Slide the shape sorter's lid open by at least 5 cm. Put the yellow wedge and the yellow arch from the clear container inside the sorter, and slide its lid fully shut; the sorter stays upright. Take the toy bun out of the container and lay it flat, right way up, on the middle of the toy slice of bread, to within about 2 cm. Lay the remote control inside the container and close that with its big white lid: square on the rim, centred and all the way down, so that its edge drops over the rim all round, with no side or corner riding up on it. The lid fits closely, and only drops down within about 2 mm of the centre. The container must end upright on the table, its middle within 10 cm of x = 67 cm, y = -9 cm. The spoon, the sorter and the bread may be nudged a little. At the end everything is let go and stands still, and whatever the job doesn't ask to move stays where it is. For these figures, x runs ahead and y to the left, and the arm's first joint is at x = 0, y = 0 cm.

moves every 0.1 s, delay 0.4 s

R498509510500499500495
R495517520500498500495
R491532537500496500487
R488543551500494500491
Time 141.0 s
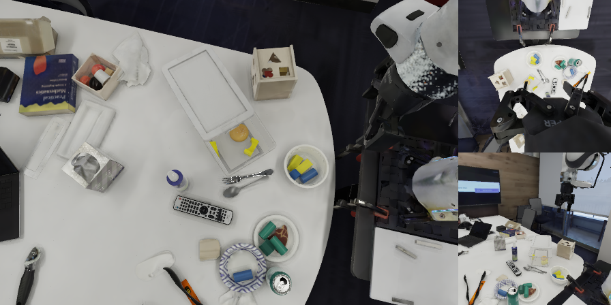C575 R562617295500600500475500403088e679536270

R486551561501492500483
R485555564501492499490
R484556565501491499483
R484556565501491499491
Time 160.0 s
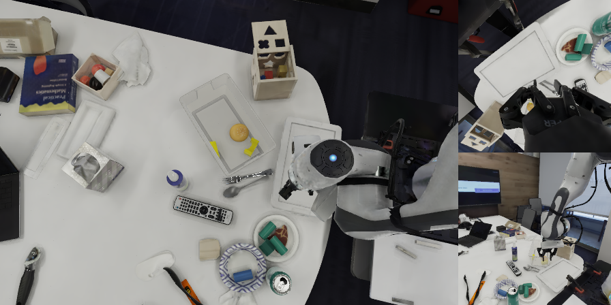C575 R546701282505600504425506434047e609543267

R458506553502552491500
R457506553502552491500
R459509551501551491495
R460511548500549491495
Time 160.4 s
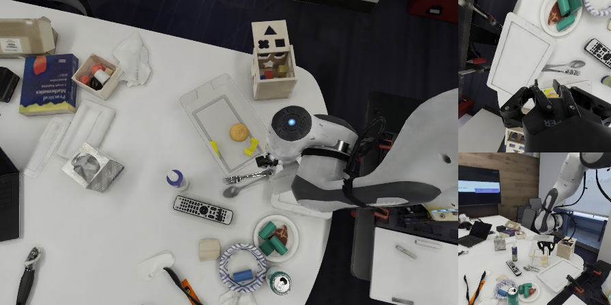C575 R537700297513599501403513479043e602549268

R470519533501534492500
R479524519501520494500
R487521506502510495500
R490515497502506496500
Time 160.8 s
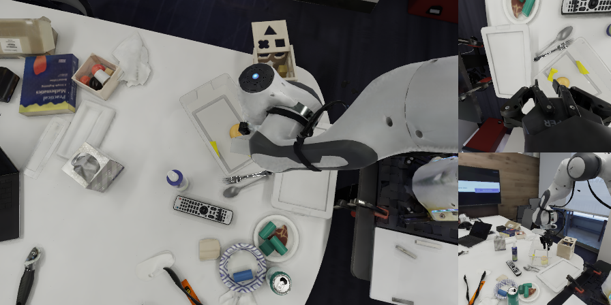C575 R527701313518598491406519529040e592557272

R492507495501505497500
R493501496501504498500
R495499497501504498500
R496499497501504498500
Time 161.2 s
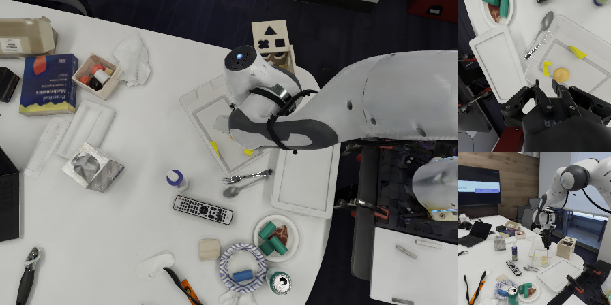C575 R522706320519597487415523547038e585565276

R497499498501503498500
R498501499
hold
hold
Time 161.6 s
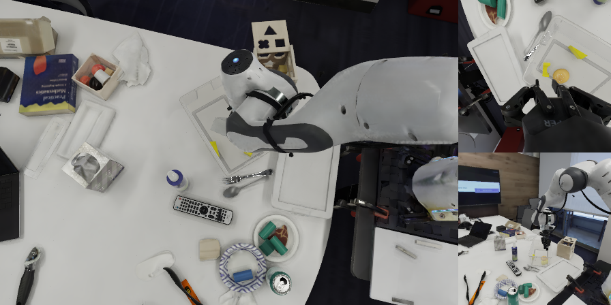C575 R521707320519597487416523549038e584567275

R502500502
R502499502
R501498502
R501498502
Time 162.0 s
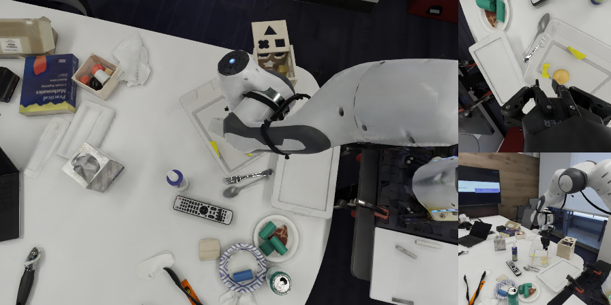C575 R520707319520597487417524551038e583567275

R501498501
hold
hold
hold
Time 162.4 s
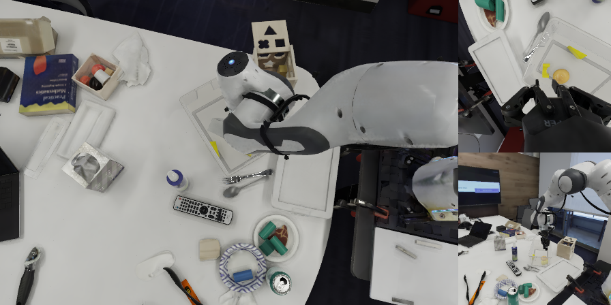C575 R520707319520597487417524551038e583568275

R501512499
R501525499
R501541498
R499555498
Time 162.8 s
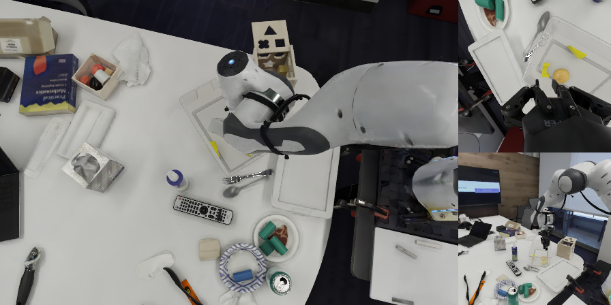C575 R520707319521597488417524551038e583568275

R496562498
R494564499499500503500
R493555500498500503500
R492546500498500504500
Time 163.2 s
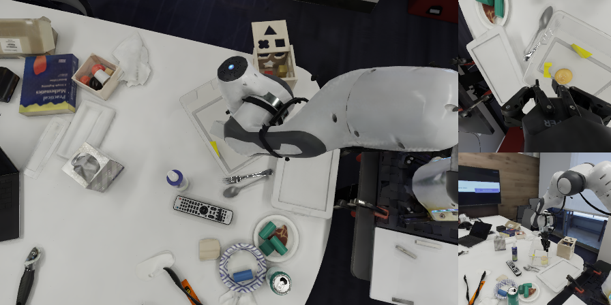C575 R522712319523597488417526550038e581571275

R492536500498500504500
R493530498497500505500
R494526497497500505500
R495524497497499504500
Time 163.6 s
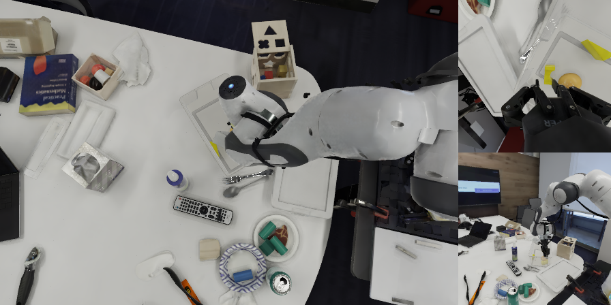C575 R523728318525596489418526551038e576580276

R495518498498499504500
R494513499498499504500
R493509499498499505500
R493507499497500505500
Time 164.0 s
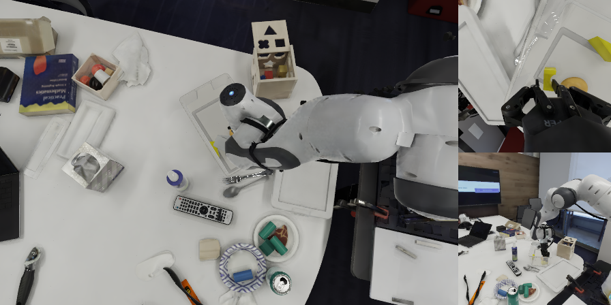C575 R524736318524596489418526551038e574586277

R493506499497500504500
R494506499497500504500
R495505500498500503500
R497504500
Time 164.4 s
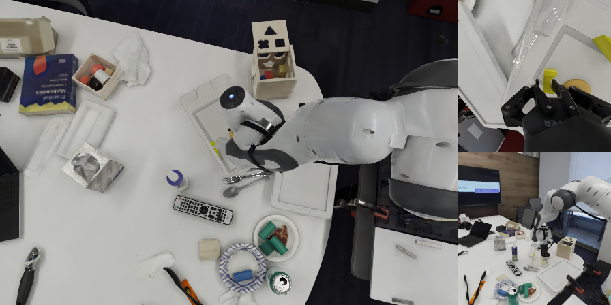C575 R524738318525596490418526551038e573588277

R499502499
hold
hold
hold
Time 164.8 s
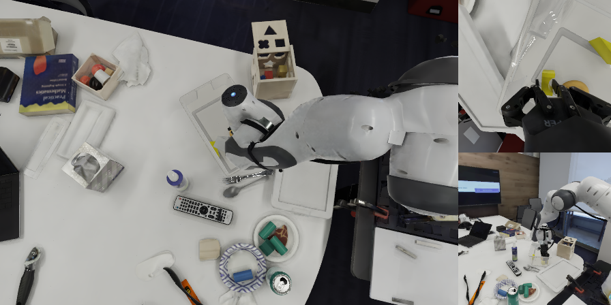C575 R522739318522597488417525551038e573588278

hold
hold
R501499500500500500462
R501499500500500500462
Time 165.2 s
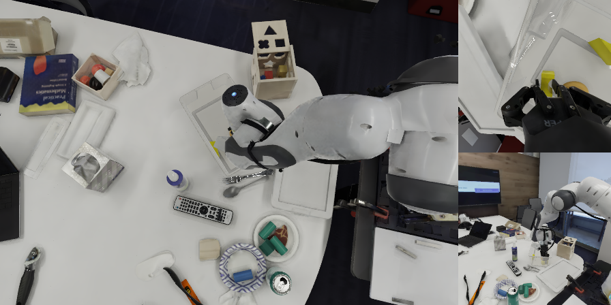C575 R522740317521597487417525550038e573589278

R501499500500500500466
R501499500500500500475
R501499500500500500477
R501499500500500500477
R501499500500500500477
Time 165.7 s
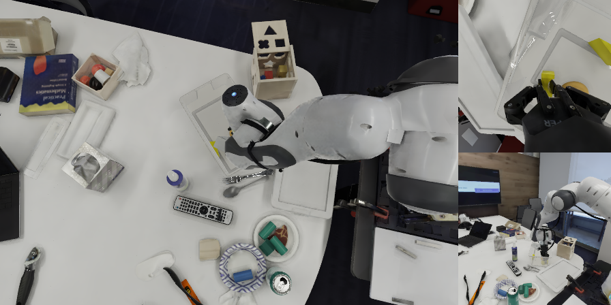C575 R522740317521597487417525550024e573589278

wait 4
R498486502
R496472503
R496449503
R499430500
R504413497
R509404495
R516403502500499497490
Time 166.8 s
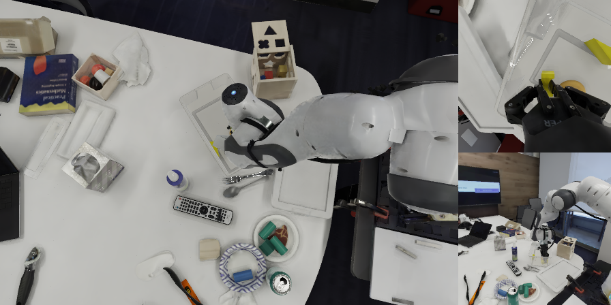C575 R520738319520597488417523551023e574587278

R521406509500499497490
R530430532501492499490
R536453553502484500490
R541476569503477501490
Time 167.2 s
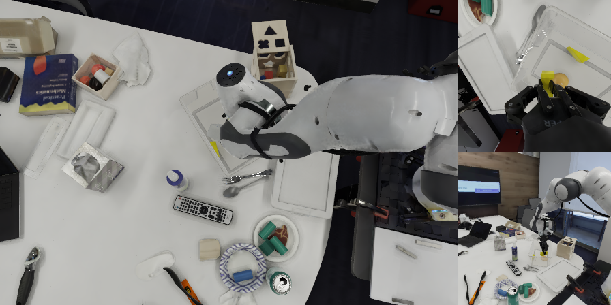C575 R517716320518598488416522549023e579574277

R542491578503474502490
R539498581502473504490
R536499581502473504490
R533498580501473505490
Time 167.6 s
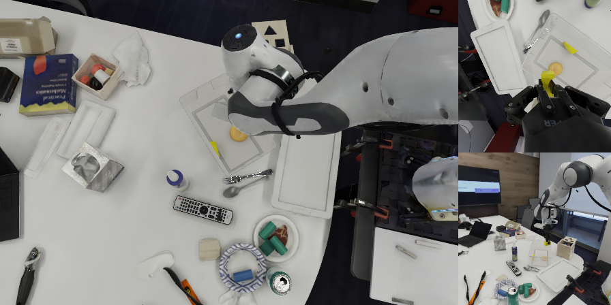C575 R522695330518598491411520540023e588561279

R530497579501472505490
R526500574501473505490
R523502570500474504490
R512509548500481503490
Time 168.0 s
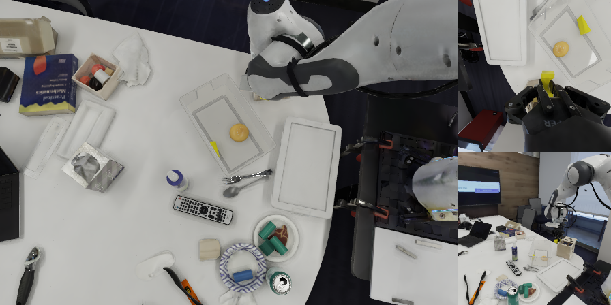C575 R533695356515599497402515516022e591559288

R503516530501488501490
R496516514501494499490
R492513505502496498490
R491508504502498499490
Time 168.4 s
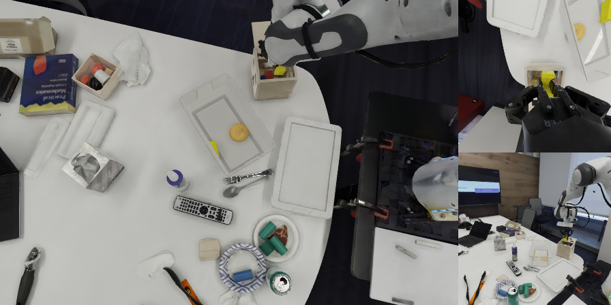C575 R544695378509600500401509491022e594560299

R493504506
R495502507
R496501506
R497501506
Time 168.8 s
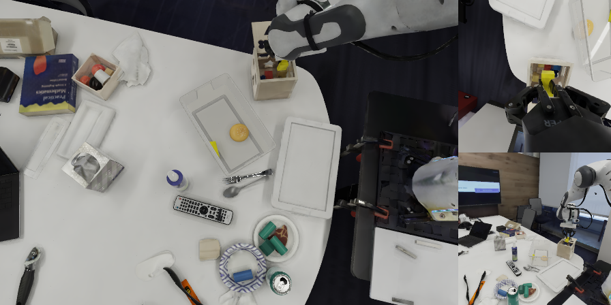C575 R545699382508600500401508485022e594562304

R499502504
R500502503
hold
hold
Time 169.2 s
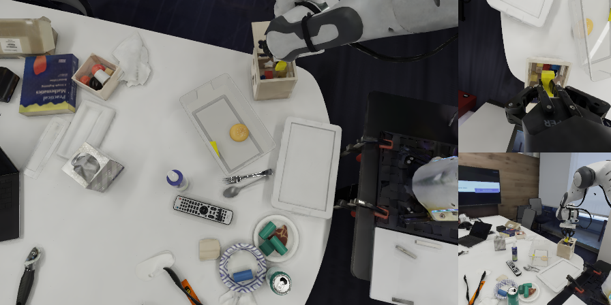C575 R544699382507600501402508484022e594563304

hold
hold
R500499498
R500499498
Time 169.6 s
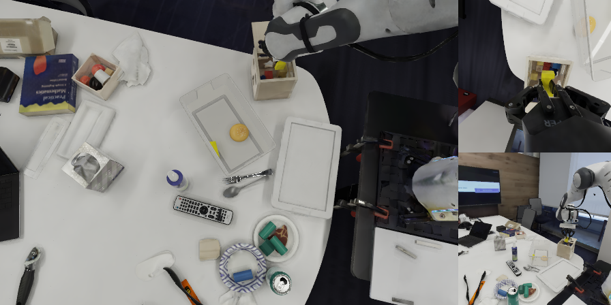C575 R544700383508600502402509483022e593563304

hold
hold
hold
hold
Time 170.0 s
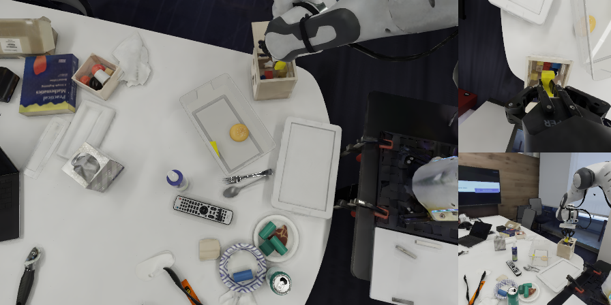C575 R543700383508600502402509484022e593564305

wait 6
R501510498495500499490
R501522498490500498490
R501535499490500498490
R499545504493500499490
R497551505496499500490
R495552503497498501490
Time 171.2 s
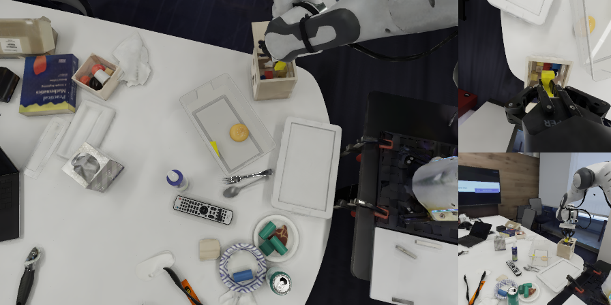C575 R544701382509600500402509484022e593564305

R492545503498498501490
R492538504499498502490
R492530506500498502490
R493526506500498503490
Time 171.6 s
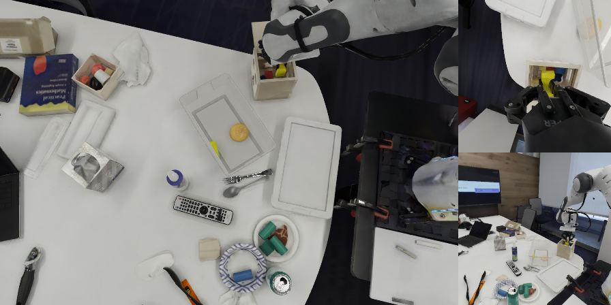C575 R546710382511599494402510485022e591570310

R494519506499498503490
R494514505499498503490
R495510505499498503514
R495508504499498503510
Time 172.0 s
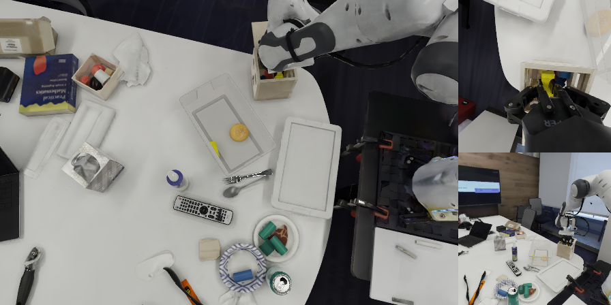C575 R545720381513599493402511485022e588576312

R495508503499498503510
R495508503499498502500
R497508503
R498506503
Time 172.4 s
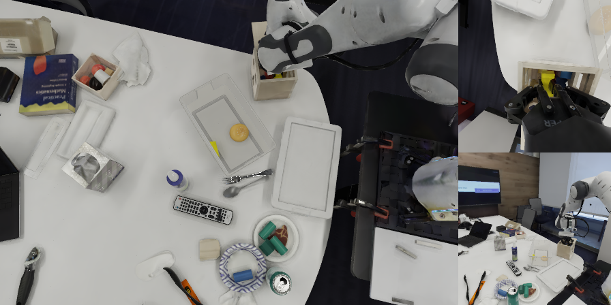C575 R545722382512599493402511485026e588578313

R499504502
hold
hold
hold
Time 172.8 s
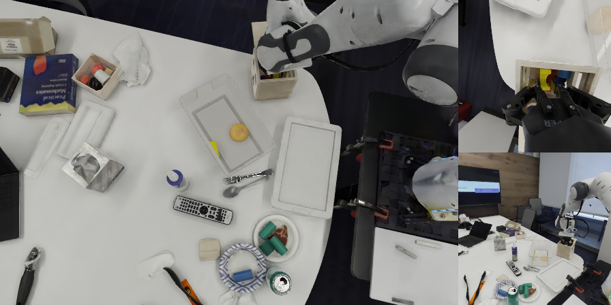C575 R544723382511599492402509484032e587579314

R501498500
R501498499
R502498499
R502498499
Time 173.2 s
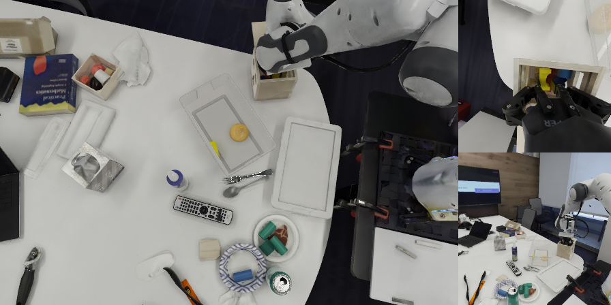C575 R544724383510599492402509483032e587581314

R502498499
R502498499
R501498499
R502499499
R501499499
R501499499
R501499499
R501499499
R501499499
R501499499
R501499499
R501499498
R501499498
R501499498
R501499498
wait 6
R500484501
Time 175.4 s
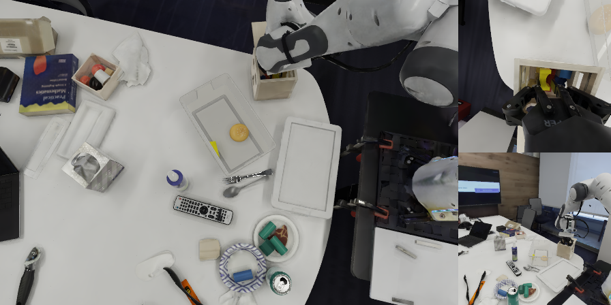C575 R544724383510599492402509483032e587580314

R500468501
R498445498
R498427495
R491430483501491501505
R485439472502482501505
R476463455503468502511
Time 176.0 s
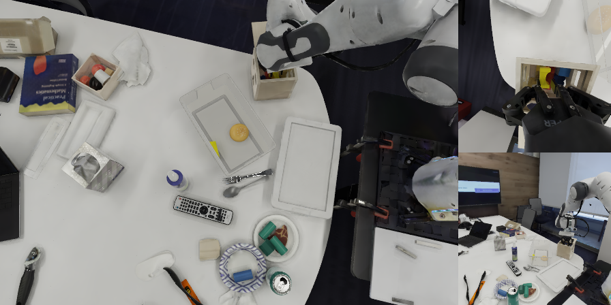C575 R543720383510599493402509483032e588577313

R469482445504457502508
R461495440505450504514
R457501439505448506508
R456502441504447507513
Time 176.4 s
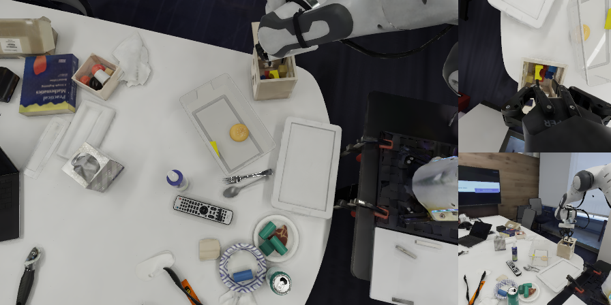C575 R539700380509600496404507474038e592566307

R455500444503446508508
R455498446502446509514
R453496446502446509508
R453496446500446509513
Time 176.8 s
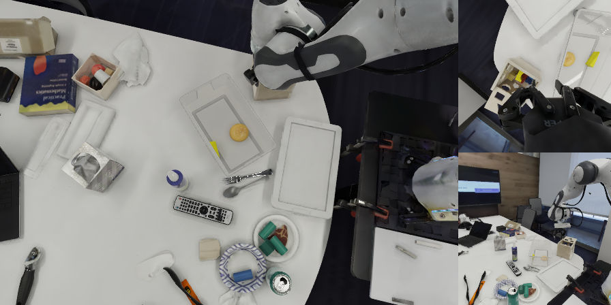C575 R526697361506600503426506433054e594560299

R452497447499446509508
R451498448498446509513
R449498450498447509508
R453511462498456508509
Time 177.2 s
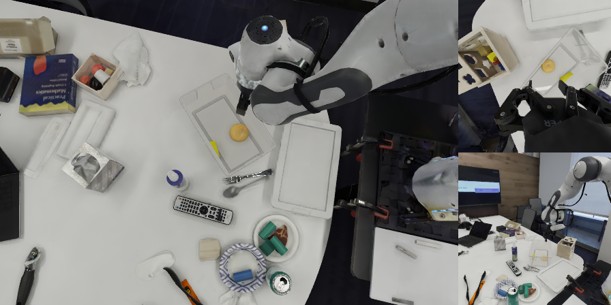C575 R512698341496600504471503404070e594558295

R458526473498465507500
R469536490498478504500
R476540501499488503500
R480530508500494503500
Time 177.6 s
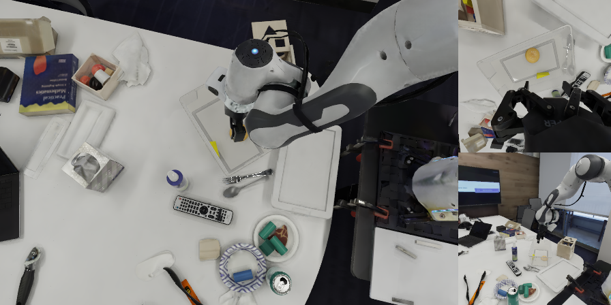C575 R500696322488599497524500403086e594559297

R481518509500497504500
R482509508500498504500
R483504507500498503500
R484503507500498503500
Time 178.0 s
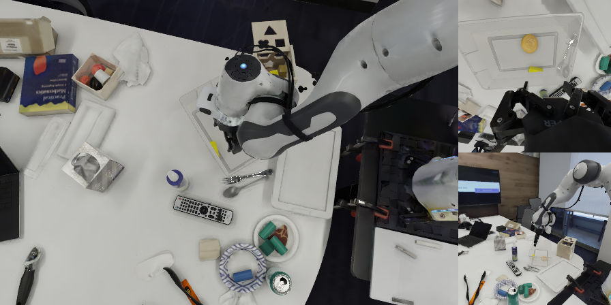C575 R496704315488599492545498411088e590564299

R485503507500498503500
R488504506
R492505504
R495504502
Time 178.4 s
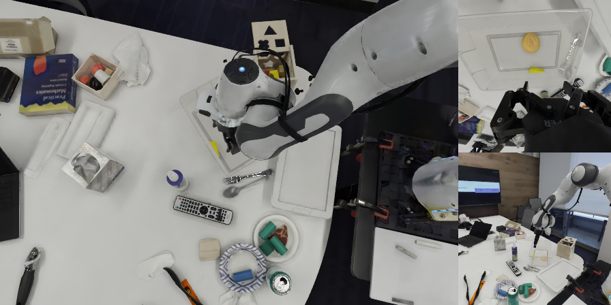C575 R494706316487599492547499411088e589566300

R498502500
hold
R501498499
R501498499
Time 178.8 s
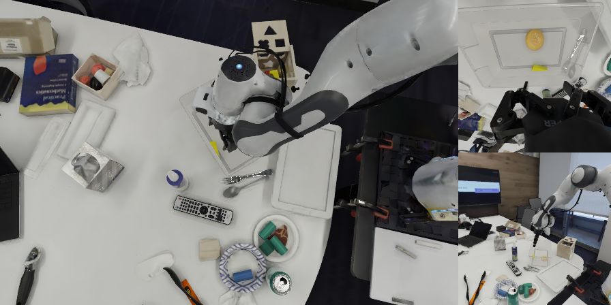C575 R491707317485599492548500412088e588568302

R502498500
R502498500
R502498500
R502498500
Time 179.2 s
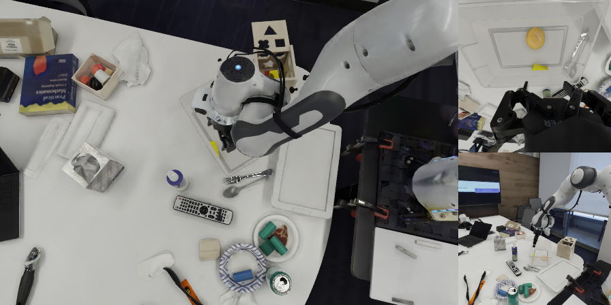C575 R491708317485598492548500412088e588569302

R502498500
R502498500
R502498500
R502498500
R502498500
R502499500
R502499499
R503500499
R503500499
R503513500
R502526500
R501542501
R499555502
R496563503
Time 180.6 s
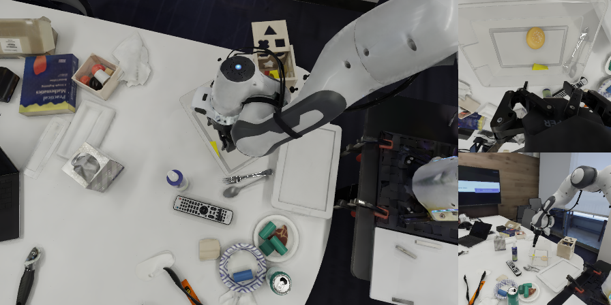C575 R491707317485598492548500412088e588569302

R493565504
R488557505
R485548505
R484539504
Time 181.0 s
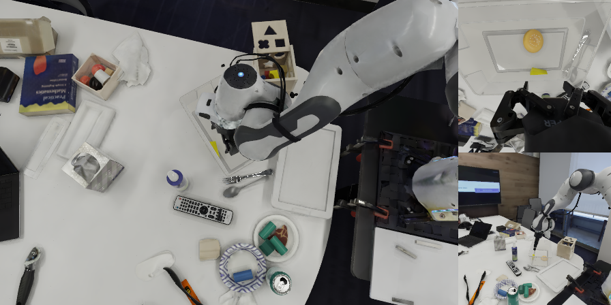C575 R494716317486599491548499412088e586573303

R483534504
R484530503
R485528503
R486522503
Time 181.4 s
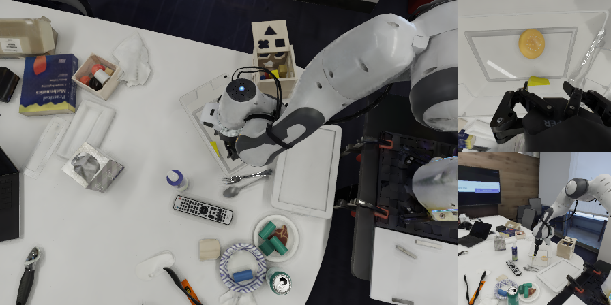C575 R495730316486599491548499412088e581583305

R488517504
R489513504
R490511504
R491510504
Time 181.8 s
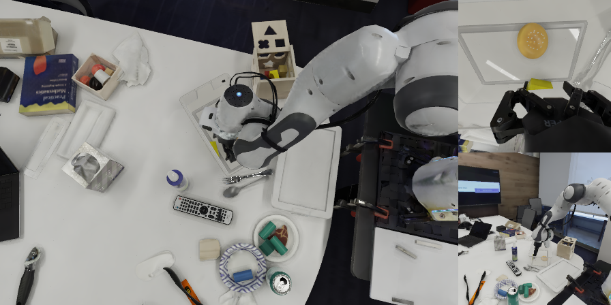C575 R493736316486599491548499412088e579589305

R492510504
R493510503
R495508502
R497504501
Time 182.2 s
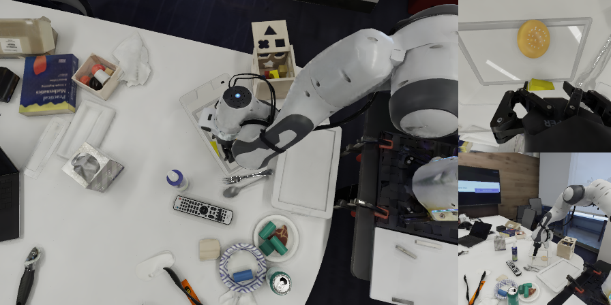C575 R492738316486599491548499412088e578591305

hold
hold
R501497500
R501498500
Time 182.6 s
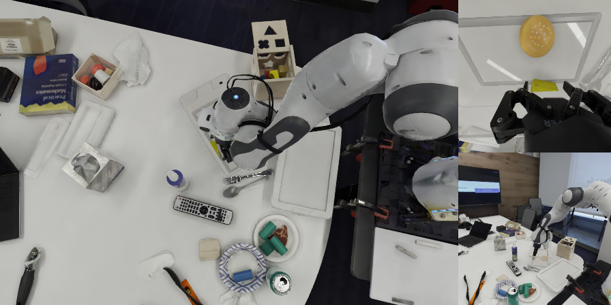C575 R491740317485599492548500412088e578593305

R502498499
R502498499
R502498499
R502498499
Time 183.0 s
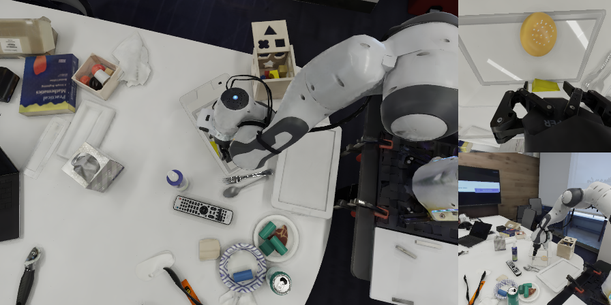C575 R490740317484598492548500412088e577594305

R502498499
R502498499
R502498499
R502498500
R502498500
R502498500
R502498500
R503499499
R503499499
R503500499
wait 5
R498500500
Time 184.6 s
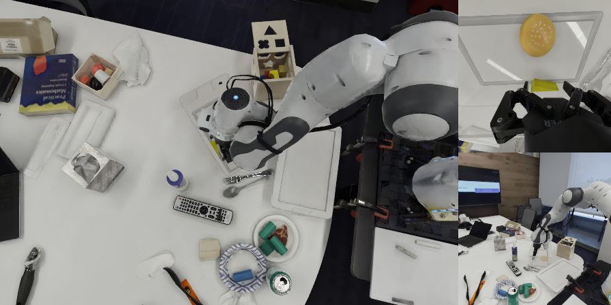C575 R491740317485599492548500412088e578593305

R496500499
R495500498
R494500497
R492500496
R491501496
R491501496
R491501497
R491502498500501500466
R491502498500501499466
R491502499500502499469
